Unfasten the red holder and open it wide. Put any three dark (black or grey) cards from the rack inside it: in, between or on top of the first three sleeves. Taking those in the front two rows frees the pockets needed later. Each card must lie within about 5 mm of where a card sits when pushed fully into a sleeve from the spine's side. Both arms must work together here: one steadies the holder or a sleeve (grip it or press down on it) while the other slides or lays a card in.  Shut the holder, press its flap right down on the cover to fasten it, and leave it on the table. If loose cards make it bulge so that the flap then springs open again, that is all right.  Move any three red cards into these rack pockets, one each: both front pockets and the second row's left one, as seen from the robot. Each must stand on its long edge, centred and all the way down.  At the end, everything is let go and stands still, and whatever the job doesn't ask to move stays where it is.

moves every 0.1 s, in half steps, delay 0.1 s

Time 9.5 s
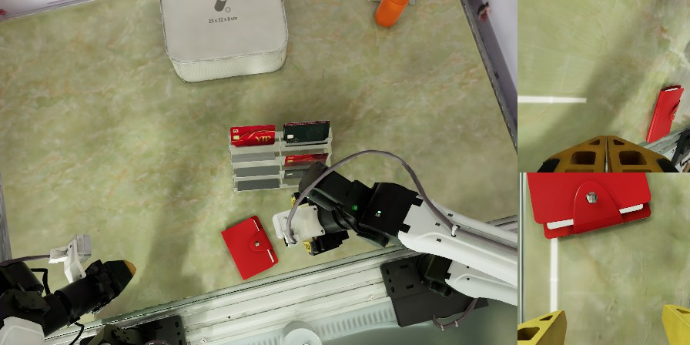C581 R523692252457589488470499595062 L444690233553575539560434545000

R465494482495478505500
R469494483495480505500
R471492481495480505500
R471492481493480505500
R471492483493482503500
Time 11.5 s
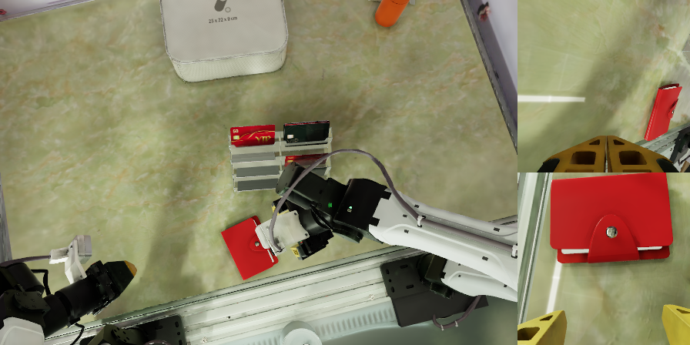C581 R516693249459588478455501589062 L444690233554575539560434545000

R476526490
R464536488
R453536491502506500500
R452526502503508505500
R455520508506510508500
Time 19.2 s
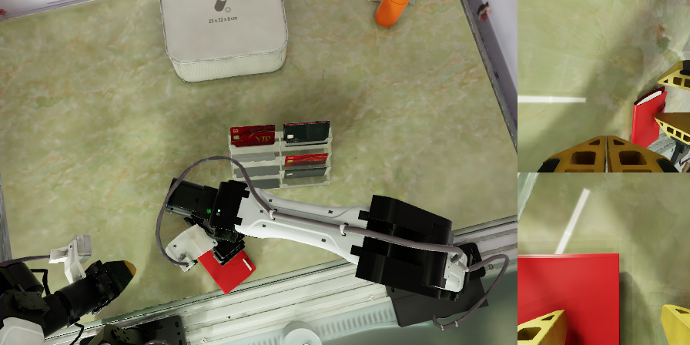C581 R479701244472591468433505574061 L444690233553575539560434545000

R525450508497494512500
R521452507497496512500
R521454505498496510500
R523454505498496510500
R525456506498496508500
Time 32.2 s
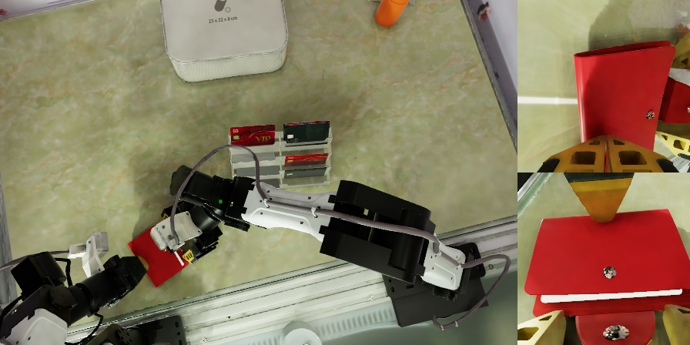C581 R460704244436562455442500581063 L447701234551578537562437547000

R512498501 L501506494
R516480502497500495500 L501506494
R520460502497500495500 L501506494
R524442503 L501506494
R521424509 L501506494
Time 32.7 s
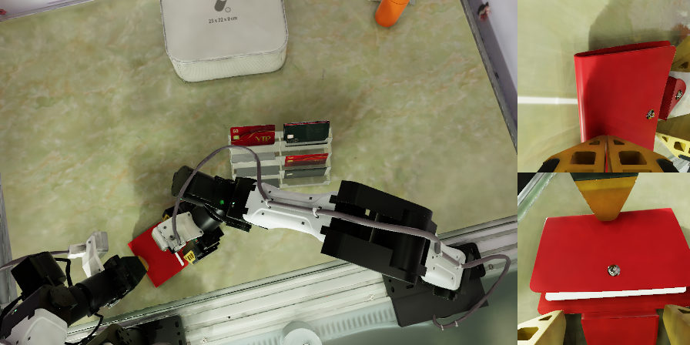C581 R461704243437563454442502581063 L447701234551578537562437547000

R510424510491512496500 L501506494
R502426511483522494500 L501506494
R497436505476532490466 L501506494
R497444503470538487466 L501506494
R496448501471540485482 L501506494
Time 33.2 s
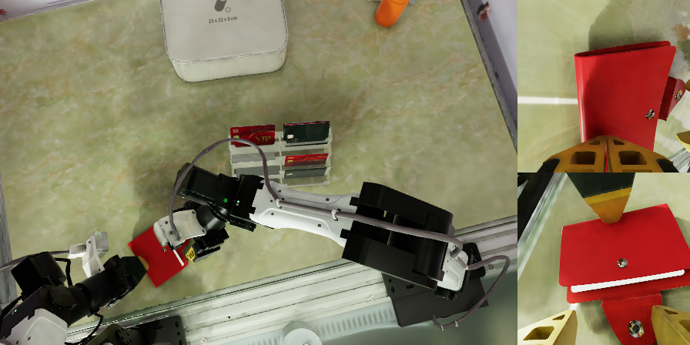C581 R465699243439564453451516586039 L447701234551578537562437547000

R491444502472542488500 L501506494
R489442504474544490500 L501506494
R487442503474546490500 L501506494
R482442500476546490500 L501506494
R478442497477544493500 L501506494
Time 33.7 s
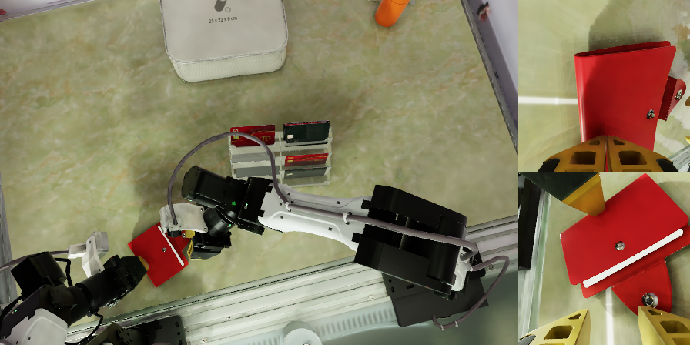C581 R468698242439566456479541589030 L447701234551578537562437547000

R478442497477544493500 L501506494
R480444498477546495500 L501506494
R480444499477546495500 L501506494
R480446499477546495500 L501506494
R477446501477546495500 L501506494
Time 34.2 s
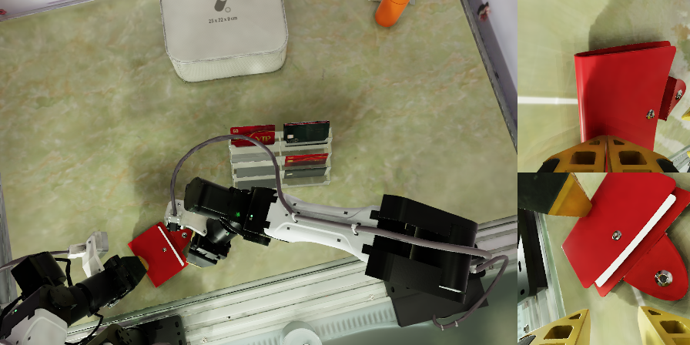C581 R470697239439568459509557581030 L447701234551578537562437547000

R477448501479546495500 L501506494
R477450503479546495500 L501506494
R477452503479546495500 L501506494
R475454502477546495500 L501506494
R476454505477546495500 L501506494
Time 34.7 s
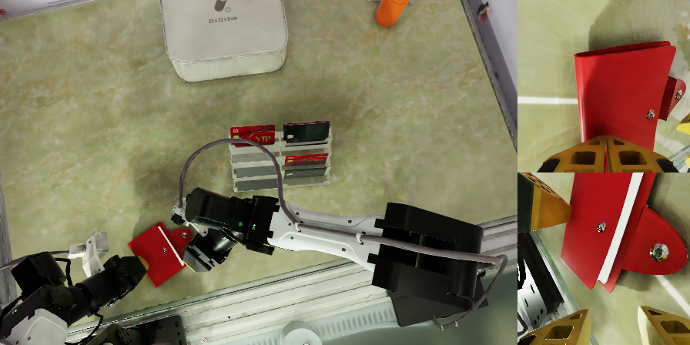C581 R471698237439570463538567564030 L447701234551578537562437547000

R474456504479546495500 L501506494
R476458505479546495500 L501506494
R474460506479546495500 L501506494
R473464508477546495500 L501506494
R469464509485534501500 L501506494
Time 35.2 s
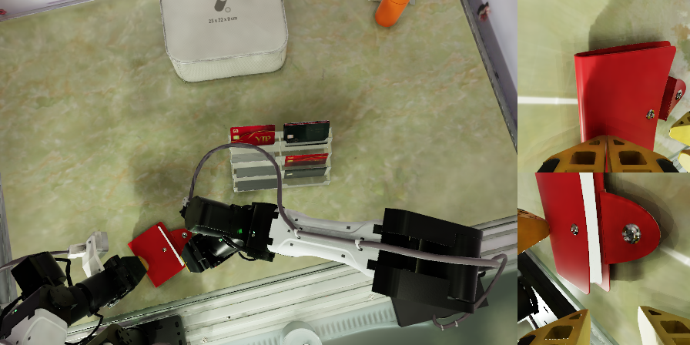C581 R471699235440573466562569539030 L447701234551578537562437547000

R466468507495522505500 L501506494
R464470506504514511500 L501506494
R464470506508508512500 L501506494
R463468508509506514500 L501506494
R465470510509504514500 L501506494
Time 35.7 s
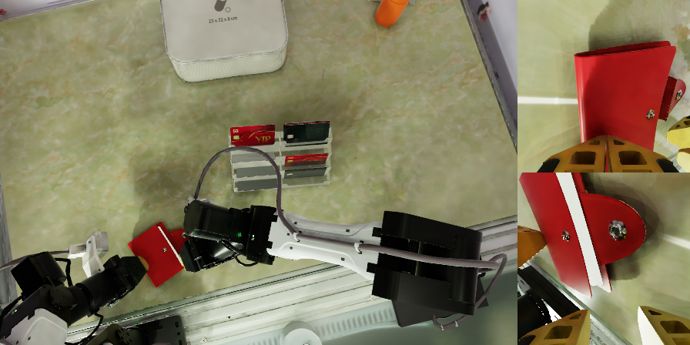C581 R471699234440573468569568526030 L447701234551578537562437547000

R466470513509504514500 L501506494
R467470511509504514500 L501506494
R467470511509504514500 L501506494
R469470509508502512500 L501506494
R473474508506502510500 L501506494
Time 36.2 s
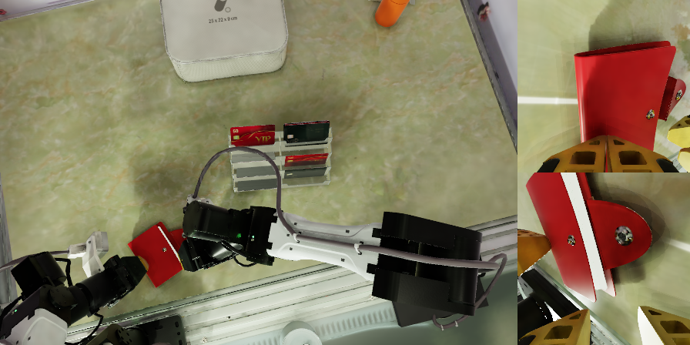C581 R469698235438573470568569527030 L447701234551578537562437547000

R482480506505500507500 L501506494
R493490503 L501506494
L501506494
L501506494
L501506494
L495506493
L492506492
L490506491
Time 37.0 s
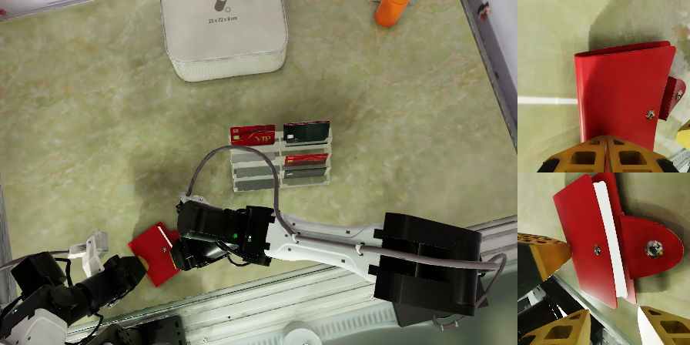C581 R466696236435571472565571528030 L447701234551578537562437547000

L488504491
L486504491
L484504488497504505500
L485504486496504507500
L483504486494504507500
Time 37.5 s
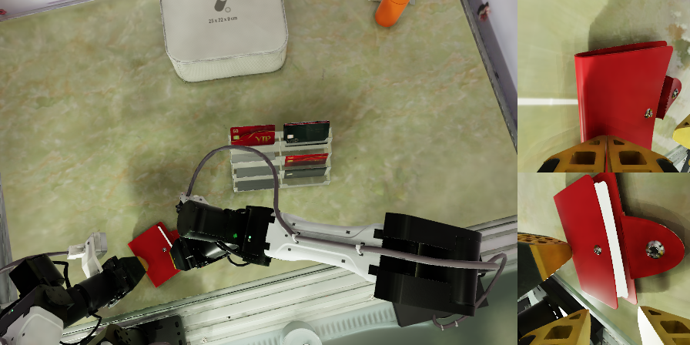C581 R466696236435571472565571528030 L447701234553575539560434545000

L481504485494502509500
L479506485492502508500
L477506483492502508500
L477506483492504508500
L477504483491504510500
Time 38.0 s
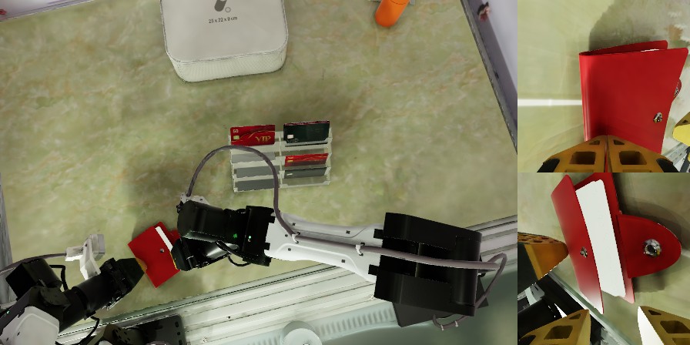C581 R467696236436571472566570528030 L446701233554574540559433545000

L477504484493504511500
L479496485495502505500
L480490487498502500500
L473476486504498499500
L468458487513494497500
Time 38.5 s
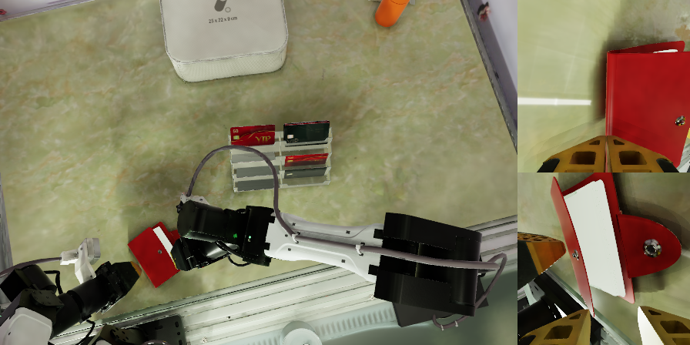C581 R467696236436571472566570528030 L442702231551576539561435547000

L455442482521490497522
L450434476526488496522
L448430474528490494515
L452432475528494494500
L465438482526498494500
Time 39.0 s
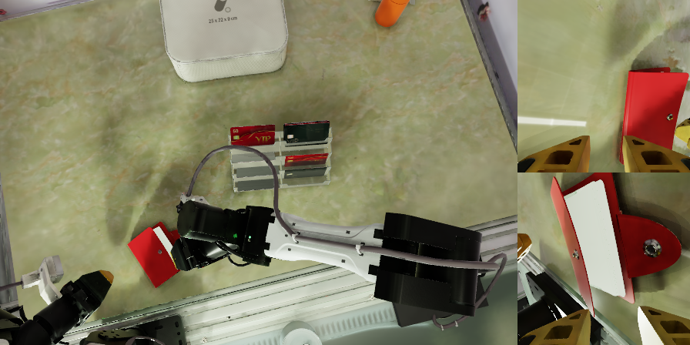C581 R467696236436571472566570528030 L428695227542573554555432548021

L473442486524500493500
L480446489523500491500
L481448492521498490500
L484452496519496490500
L492456500517496489500
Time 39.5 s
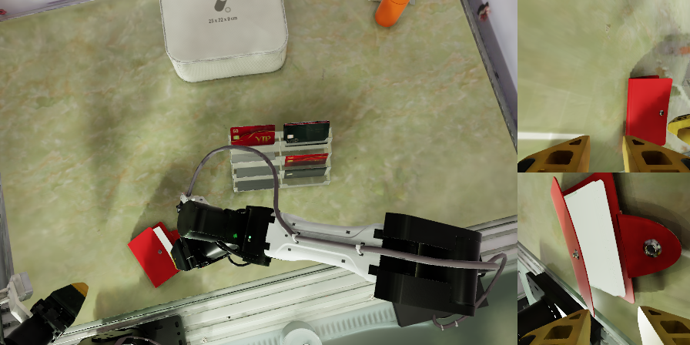C581 R467696236436571472566570528030 L420690224540567562555428542021

L496458501515496489500
L495458503515494489500
L491458502515494489500
L491458504515492489500
L491458504515492489500
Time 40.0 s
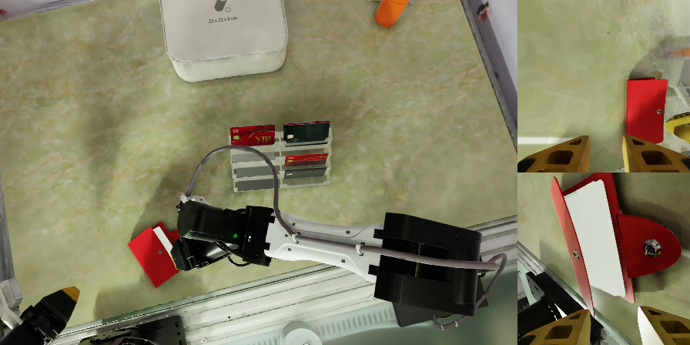C581 R467696236436571472566570528030 L417688222539565565555427540021

L493458505515492489500
L496460507515492489500
L500462508515494489500
L504464511513494489500
L504466511513494489500
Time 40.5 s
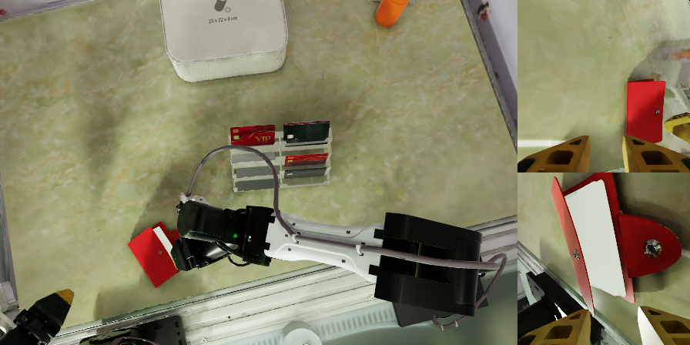C581 R467696236436571472565570528030 L415687221539564566555426540021

L502466511513492489500
L502466511513492489500
L504470509510494490500
L509476506507496489500
L511484505504498491500
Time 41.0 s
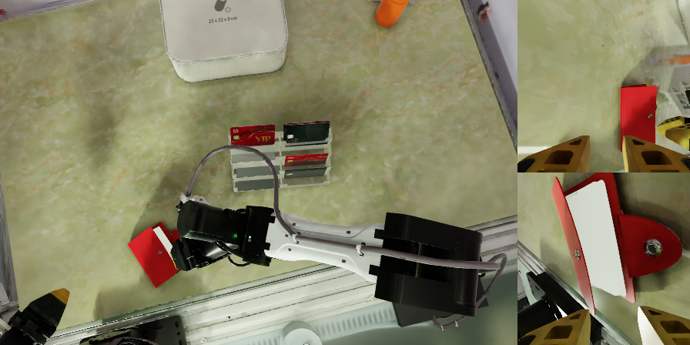C581 R467696236436571472565570528030 L414685222538561570553424538021

L508490502502500492500
L504496499
L502498498
hold
hold
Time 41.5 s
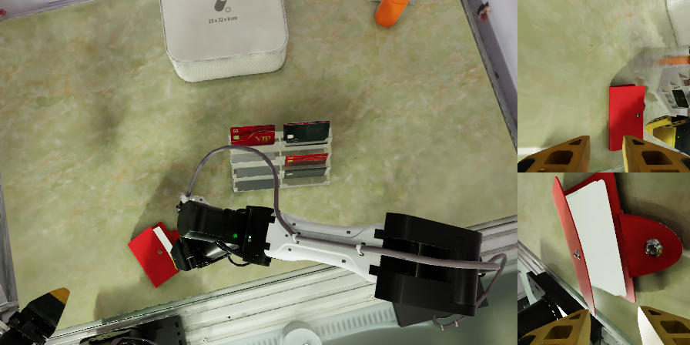C581 R467696236436571472565570528030 L415683223540558571549421537021

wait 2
R495506497
R489510493
R487516493
R489524495
R492530500
R491534502
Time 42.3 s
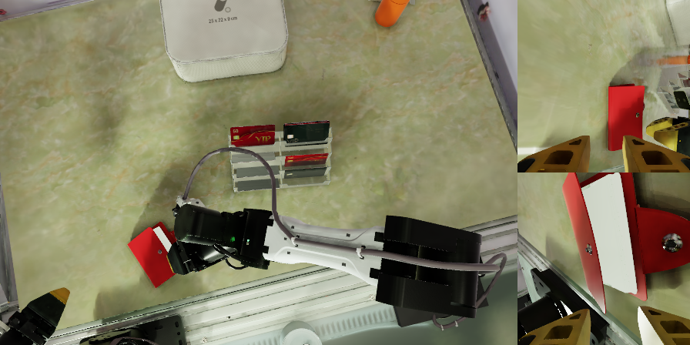C581 R465694234435570471564571529030 L415683223540558571549421537021

R489534502
R489536502
R488540499
R486544499499502496500
R486546499497504493500
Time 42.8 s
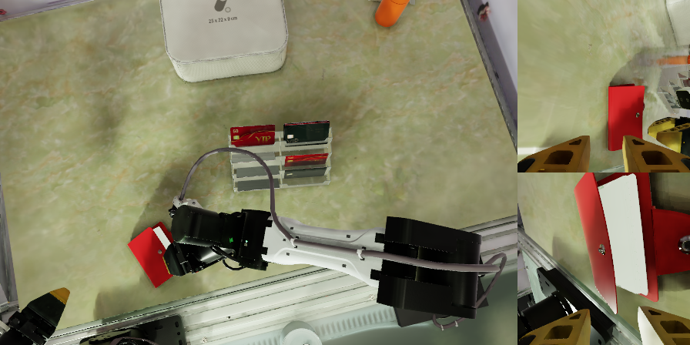C581 R463692234434569471562573530030 L415683223540558571549421537021

R486550499497504493500
R486548499498504491500
R486548497498504491500
R486550497498506491500
R490552498498506489500
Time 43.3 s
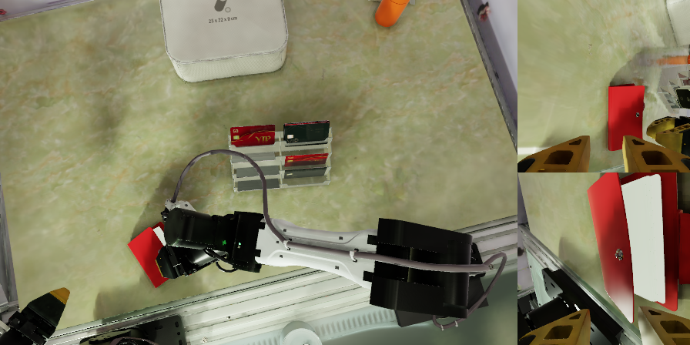C581 R460692233433568470560574531030 L415683223540558571549421537021

R492556500496506489500
R489556502498508489500
R491556502499508487500
R490556500499508487500
R493554503499508487500
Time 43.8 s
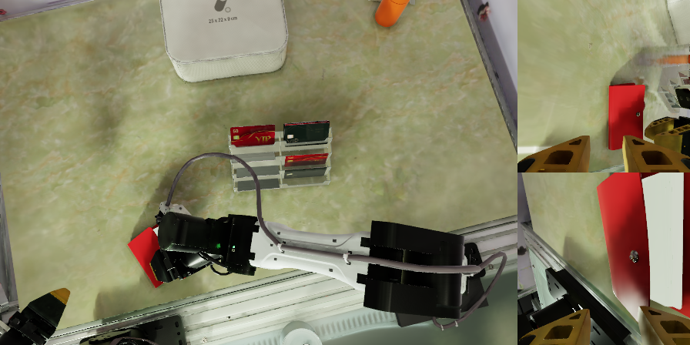C581 R458692231432567469559574531030 L415683223540558571549421537021

R499558506499508485500
R502562509499508485500
R504562509499508485500
R508564510500508484500
R508564510500508484500
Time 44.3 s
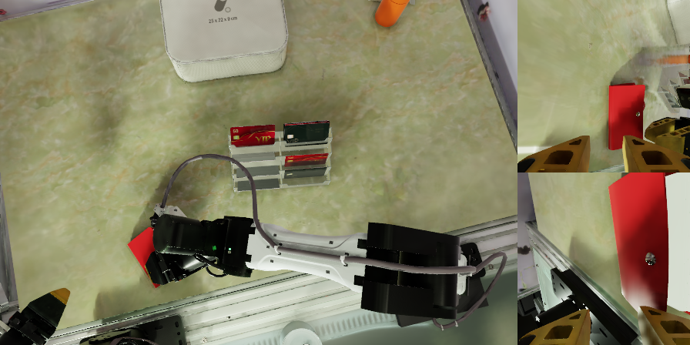C581 R456691230432566469558575531030 L415683223540558571549421537021

R508562510500508484500
R508562510500508484500
R508558508499508485500
R506538508500506490500
R505518505501504496500
R502504502
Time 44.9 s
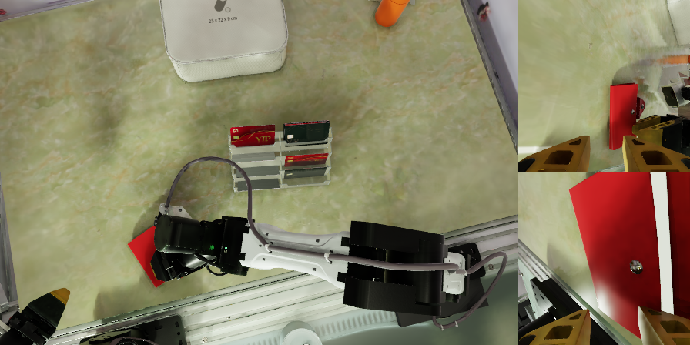C581 R457698231435570470564571529030 L415683223540558571550421537021

hold
hold
hold
R502492500 L519508506494504501479
R502486500 L538516515489508502479
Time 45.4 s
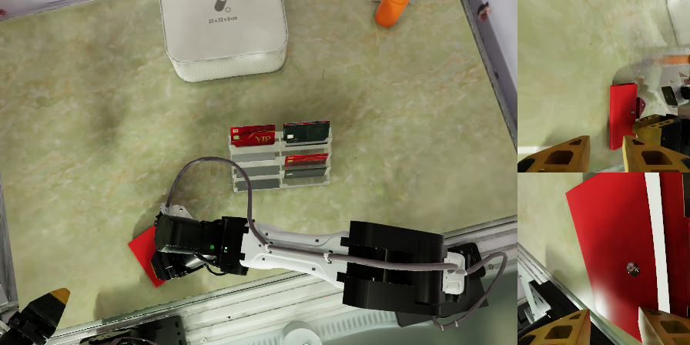C581 R457699231435571471565571529030 L415683223540559570550422537014

R502480500 L563526522482514500493
R502476500 L582534527477516495500
R502474500 L565530519479510493500
R510472500 L563532519477508495500
R520470501 L565536521475508494500
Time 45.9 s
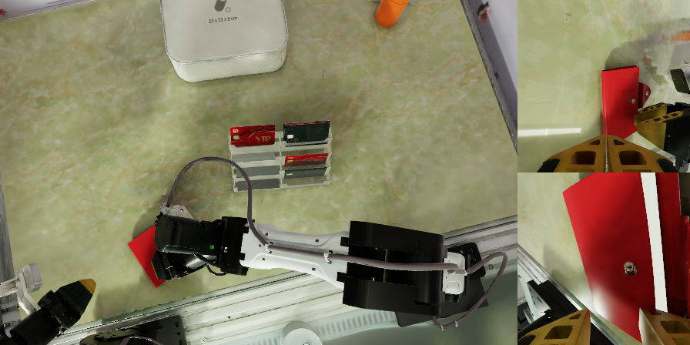C581 R457699231436571471565570529030 L427686227546566559557427538000

R524470501 L565534521477510495500
R535472508 L565536523476506497500
R540472513 L562538526474504496500
R532472511 L548532521480500498500
R526468512501500504510 L532534522484492496500
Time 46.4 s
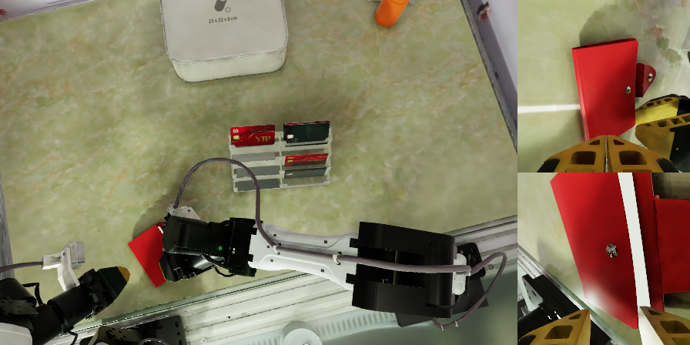C581 R462699231437572471566569528030 L443691231554574541563433538000

R517464514501500506510 L521540523488488497500
R511460513500498508514 L522542521492492498500
R506458512500498508509 L514540520496492499500
R502464509500498508505 L500534518500490502500
R501470506500498508500 L496532516502492500500
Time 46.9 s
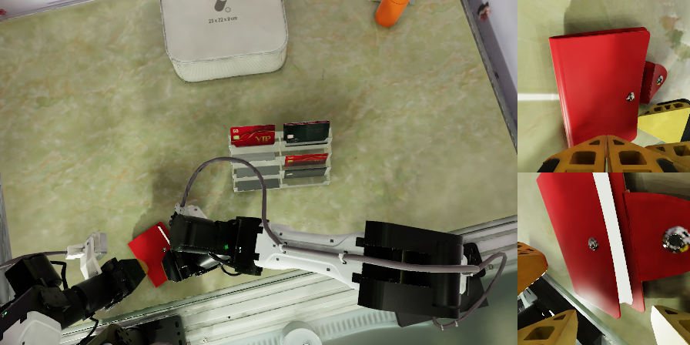C581 R464699231438573471567568528047 L448697233554576536562435544000

R499472506500498508500 L497524512
R497474505500498508500 L498518508
R497476505500498508500 L501512506
R495476505500498508500 L502512502
R495476503500498508500 L502514498500500500500
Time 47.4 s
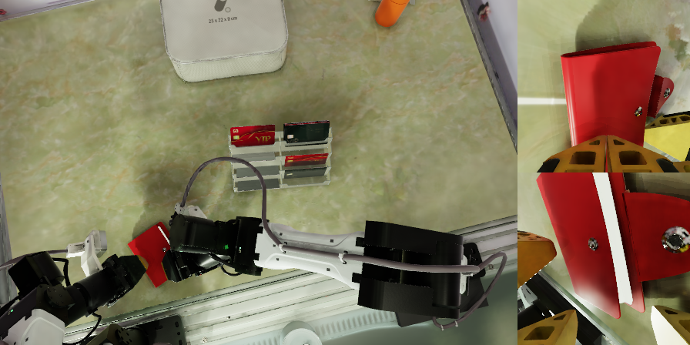C581 R464699231438573471567568528047 L447699235552576538561435546000

R495476505500498508500 L501518494498500502500
R495476505500498508500 L499518494495500503500
R495476505500498508500 L495518493494502507500
R495476505500498508500 L497516493495502505500
R495476503500498508500 L499514494
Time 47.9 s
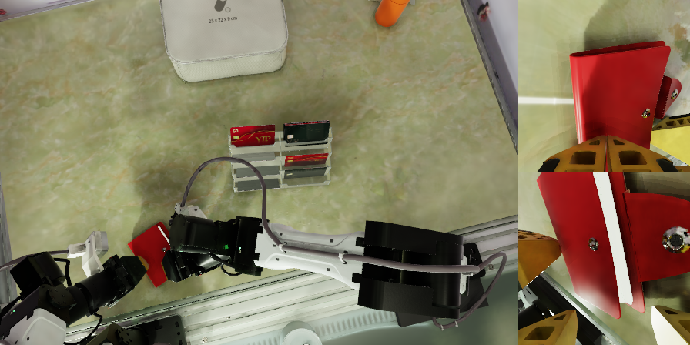C581 R464699231438573471567569528047 L447701234551577537562437547000

R497478503500498508500 L501512496
R497480503501498506500 L503510497
R500482502 L503510497
R500488498 L503510497
R503494497 L499508496
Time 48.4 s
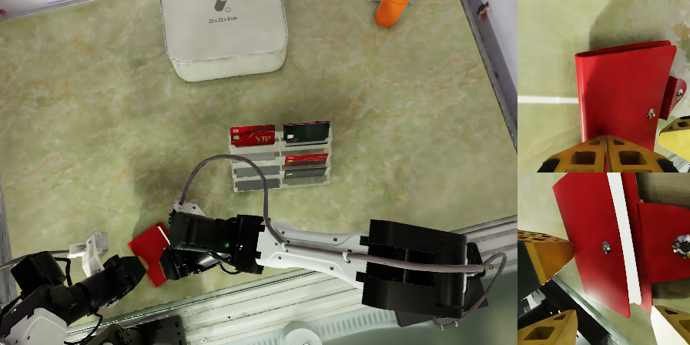C581 R463697232435571472565570528047 L446701234551578536563438547000

R503500497 L497508493
R503504497 L495508493
R502504498 L494506492
R502504498 L492506492
L490506490
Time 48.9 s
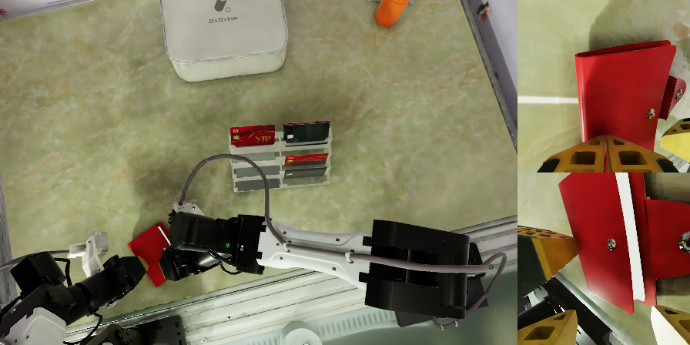C581 R463696232435571471565571528047 L446701234551578537562437546000

L489506487
L487508487497502505500
L485508484495502505500
L485508484495502505500
L485506484494502507500
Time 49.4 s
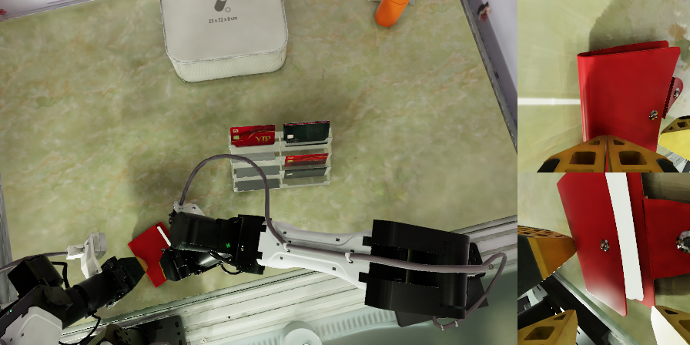C581 R463696232435571471565571528047 L446701234553576538560435545000

L483506484494504507500
L481506483494504507500
L481506483492504506500
L483506484492504506500
L483504484494504507500
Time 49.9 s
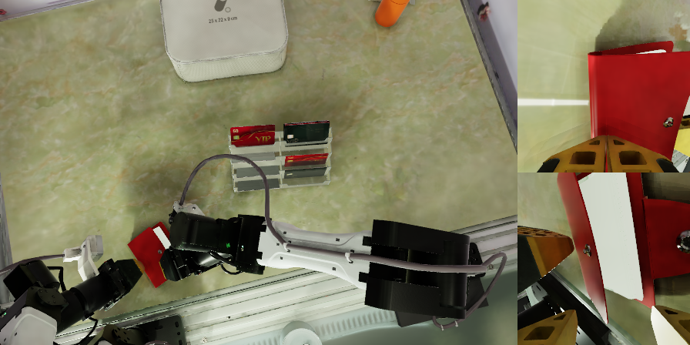C581 R463696232435571471565571528047 L445701233553576539560434545000

L483496486497502503500
L486490489498502498500
L480472487507498495500
L473460486513494495500
L457446480519490496522
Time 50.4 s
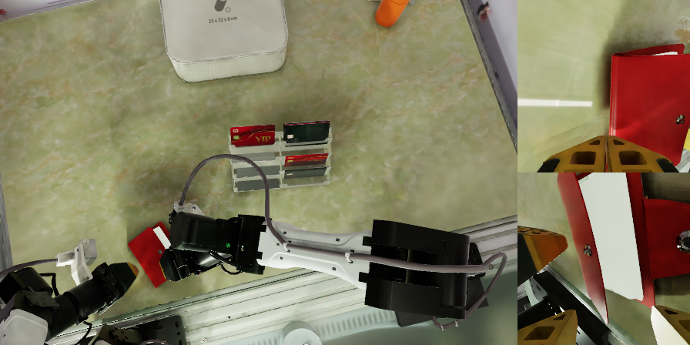C581 R463696232435571471565571528047 L440701231550577541560436547000

L454436475524490495522
L450434474528490494515
L455436473528494492500
L468442480527500492500
L474446486525500491500
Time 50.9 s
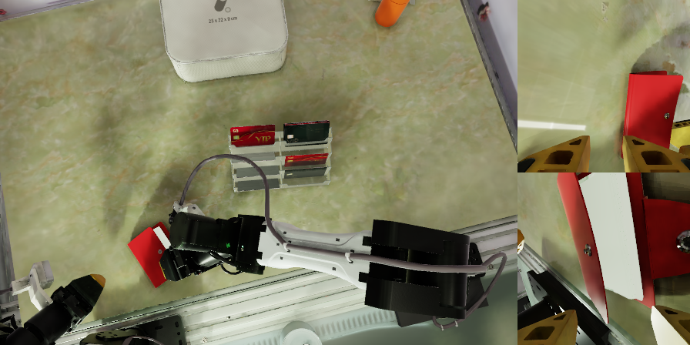C581 R463696232435571471565571528047 L425694226541572557555431547021

L482450490523500491500
L483454492521498490500
L486456497519496490500
L494460501516498491500
L497462503517496489500
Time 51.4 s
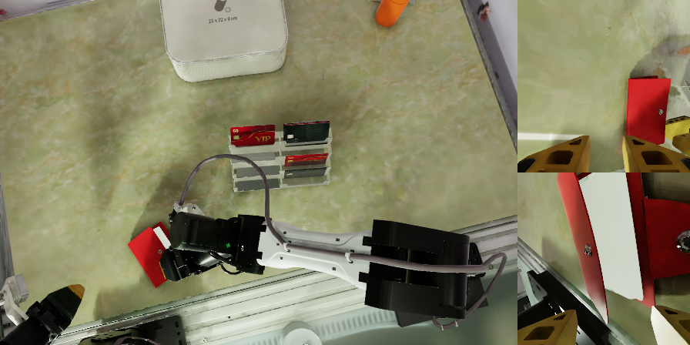C581 R463696232435571471565571528047 L419689223539567563555428542021

L497462503515496489500
L495462503515494489500
L493462505515492489500
L493462505515492489500
L495464505515492487500
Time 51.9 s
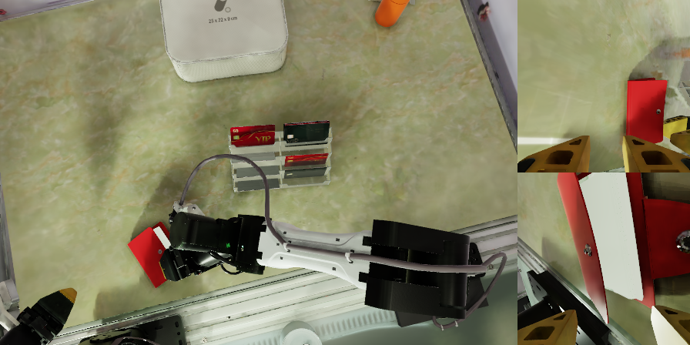C581 R463696232435571471565571528047 L416687222538566565555427541021

L498466508515494489500
L504468509513494489500
L506470510513496489500
L506470510511494488500
L506470510511494488500
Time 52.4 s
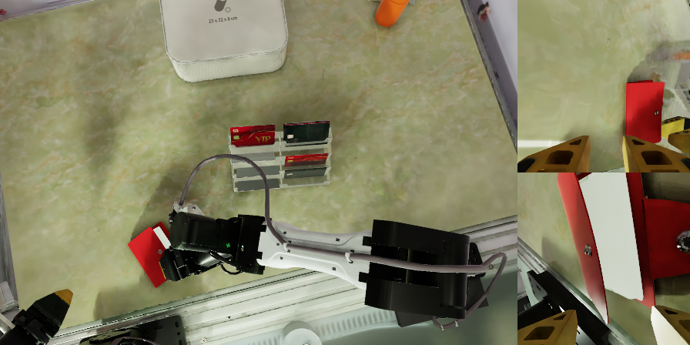C581 R463696232435571471565571528047 L415687221538565566555427540021

L506470510511494488500
L506474508510496490500
L509482506506498491500
L510488502504498493500
L506494501
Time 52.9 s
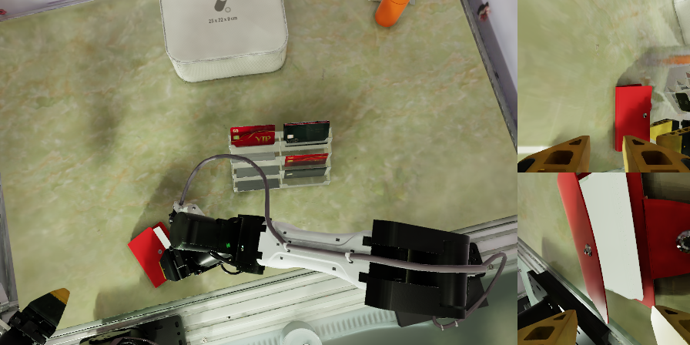C581 R463696232435571471565571528047 L415684222539560570552423538021

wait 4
R496500499
R492500500
R484502496
R479502495
R473502494
R466502494
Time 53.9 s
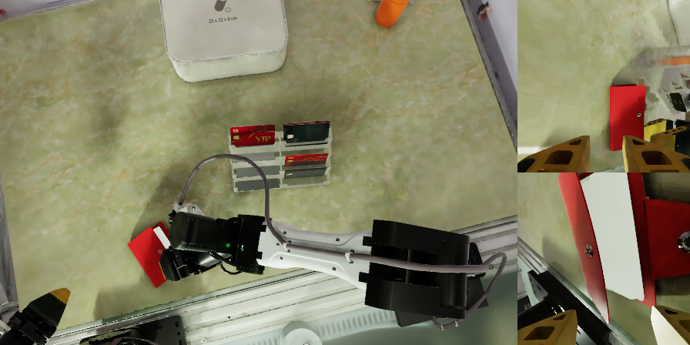C581 R463696232435570471564571528047 L415683223539559571550422537021

R473510494
R477520491
R480526489500500492500
R482524490499500494500
R479520491499500494500
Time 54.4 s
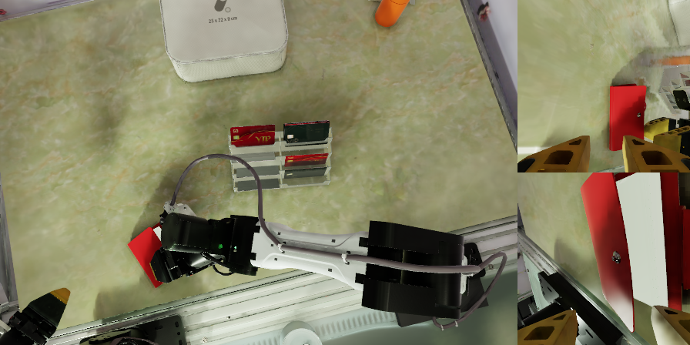C581 R459694232434569471562572529047 L415683223539559571550422537021

R482520490499502494500
R479520491499502494500
R480520489499502494500
R483520492499502494500
R487520495499504494500
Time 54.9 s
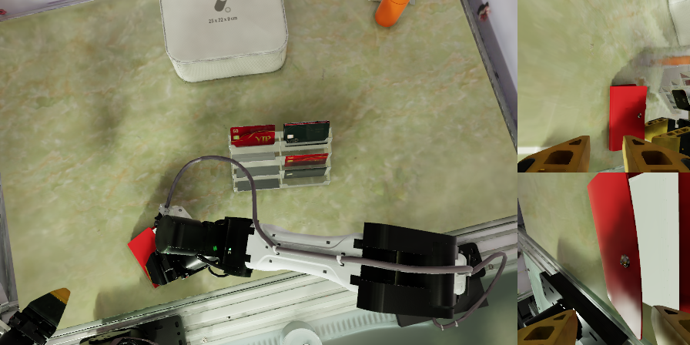C581 R457694231434569470562572530047 L415683223539559571550422537021

R489520495499504494500
R489520495499504494500
R488520497499504494500
R489520495499504494500
R490518498
R496514499
